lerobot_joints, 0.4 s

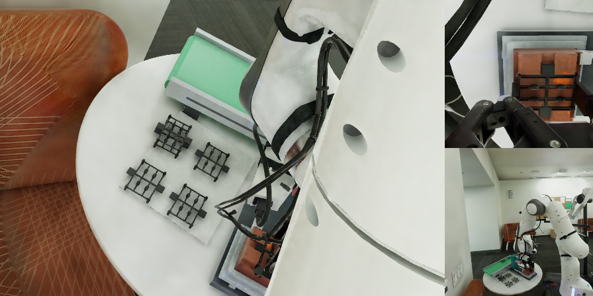R joints 13 23 -48 -150 47 159 50, 292 -287 63, 0 0 -100, 78 -63 0, 62. Camera 0 197 702, 52 -50 -69, -30 -86 40
{"j1.pos": 12.7, "j2.pos": 22.5, "j3.pos": -47.9, "j4.pos": -150.2, "j5.pos": 47.5, "j6.pos": 159.3, "j7.pos": 49.7, "grip.pos": 71}

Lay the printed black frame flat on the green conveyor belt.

{"j1.pos": 15.8, "j2.pos": 20.7, "j3.pos": -51.5, "j4.pos": -151.2, "j5.pos": 44.3, "j6.pos": 158.8, "j7.pos": 51.8, "grip.pos": 24}
